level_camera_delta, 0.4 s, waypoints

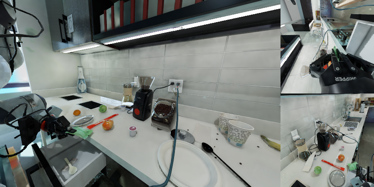R -328 298 394, 96 15 -24, -14 99 5, 13. Camera 355, 1 21 98, 100 -4 0

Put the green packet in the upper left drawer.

R468535474507519521501
